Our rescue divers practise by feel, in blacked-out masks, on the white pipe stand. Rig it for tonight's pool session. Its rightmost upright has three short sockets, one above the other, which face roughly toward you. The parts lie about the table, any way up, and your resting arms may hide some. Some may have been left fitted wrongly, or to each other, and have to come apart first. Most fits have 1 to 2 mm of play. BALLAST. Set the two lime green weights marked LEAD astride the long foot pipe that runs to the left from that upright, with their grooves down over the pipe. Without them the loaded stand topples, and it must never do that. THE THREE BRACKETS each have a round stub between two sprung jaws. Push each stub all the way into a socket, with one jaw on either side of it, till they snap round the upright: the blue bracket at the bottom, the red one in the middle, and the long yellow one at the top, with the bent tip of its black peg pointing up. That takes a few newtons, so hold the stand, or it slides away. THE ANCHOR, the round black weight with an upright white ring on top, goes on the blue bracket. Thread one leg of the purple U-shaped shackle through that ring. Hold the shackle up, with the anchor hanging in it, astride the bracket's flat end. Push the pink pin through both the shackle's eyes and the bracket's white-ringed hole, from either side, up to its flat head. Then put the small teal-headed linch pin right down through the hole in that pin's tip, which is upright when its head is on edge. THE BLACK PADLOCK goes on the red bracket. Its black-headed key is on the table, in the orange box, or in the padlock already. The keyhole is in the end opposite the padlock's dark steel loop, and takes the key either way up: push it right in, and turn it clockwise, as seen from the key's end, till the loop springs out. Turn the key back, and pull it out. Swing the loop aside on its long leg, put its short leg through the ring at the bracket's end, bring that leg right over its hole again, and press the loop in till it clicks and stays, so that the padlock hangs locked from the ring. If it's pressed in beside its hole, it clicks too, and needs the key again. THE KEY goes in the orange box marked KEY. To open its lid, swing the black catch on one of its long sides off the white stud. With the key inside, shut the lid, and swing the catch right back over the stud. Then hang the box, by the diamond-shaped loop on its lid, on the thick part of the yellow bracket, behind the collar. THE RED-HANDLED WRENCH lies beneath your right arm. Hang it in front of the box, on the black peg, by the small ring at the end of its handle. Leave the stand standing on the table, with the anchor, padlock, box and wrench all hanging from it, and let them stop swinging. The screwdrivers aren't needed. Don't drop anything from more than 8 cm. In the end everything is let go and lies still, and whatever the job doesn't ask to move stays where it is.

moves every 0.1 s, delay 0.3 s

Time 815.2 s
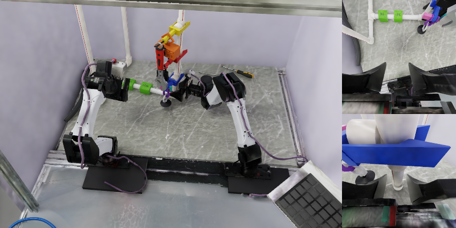C547 R502777549408501540540500592061 L445736497524570568595499468069

R499498499
R499498499
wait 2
R514496495
R528493489
R528491489
R532475489504501501500
R529463488506501501500
R524465485506501500500
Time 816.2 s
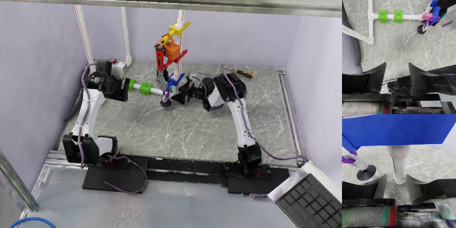C547 R509782545409507541541505591061 L445736497524570568595499468069

R522464482503504498500
R523468479499507495500
R527473474494511493500
R529472477493514492500
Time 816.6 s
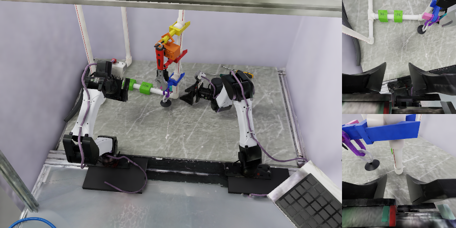C547 R517775541410506544544503590061 L445736497524570568595499468069

R531476479492516491500
R532484479490517490500
R533490477488517490500
R533492476487517490500
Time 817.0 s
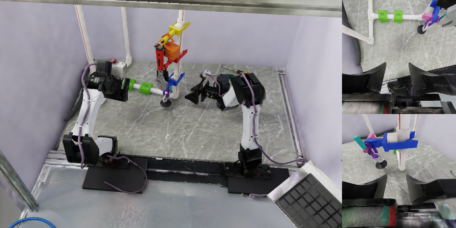C547 R525764532415513552552505585061 L445736497524570568595499468069

R533493476486517490500
R533494475486517490500
R533495475485516490500
R533498473485516490500
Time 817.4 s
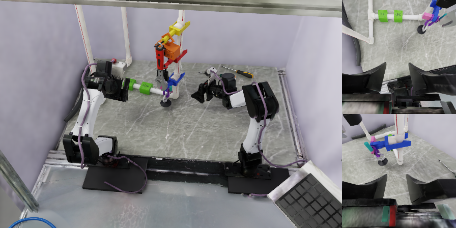C547 R533757524425524562565506576061 L445736497524570568595499468069

R533499472484516489500
R532496473485516489500
R532491473485516490500
R532484475487517490500
